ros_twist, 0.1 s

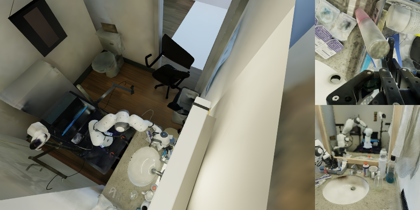R 660 254 65, 26 -15 -95, 92 35 19, 12. Camera 703 -46 1782, -22 38 -90, 87 50 0

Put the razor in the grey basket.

twist: {linear: {x: 0.000, y: 0.000, z: 0.000}, angular: {x: 0.03, y: 0.02, z: -0.02}}
gripper: {position: 0.000}
